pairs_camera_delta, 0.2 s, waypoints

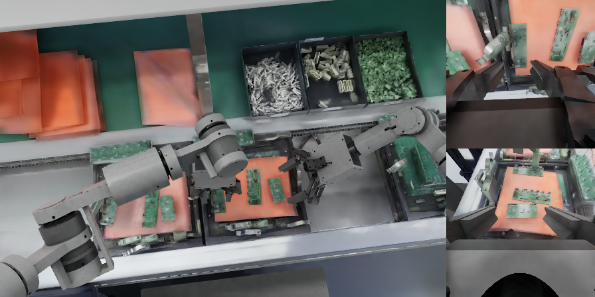R 161 94 1130, -66 44 61, -20 -88 43, 74. L -17 122 1101, 1 46 89, 100 -8 3, 46. Camera 1238, 0 -41 -91

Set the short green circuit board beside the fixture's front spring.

R: position x=-3 y=-4 z=+4 rotation rx=+1.0 ry=-0.9 rz=-0.6 | L: position x=+1 y=+0 z=+6 rotation rx=+0.4 ry=-0.1 rz=+0.2 grip=+3
